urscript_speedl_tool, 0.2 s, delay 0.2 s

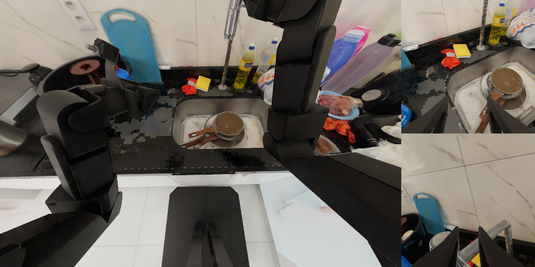R 123 74 448, -46 6 89, 87 25 43, 22. L -144 217 263, 44 40 80, 87 1 -49, 45. Base. Camera 477, -1 87 50, 100 1 0

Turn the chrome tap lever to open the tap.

speedl(in_tool([0.014, 0.048, 0.005, -0.78, 0.01, -0.13]), a=5) # right
rq_move(201) # right
speedl(in_tool([0.000, 0.000, 0.000, 0.00, 0.00, 0.00]), a=5) # left
rq_move(139) # left
set_base([0.000, 0.000, 0.00])
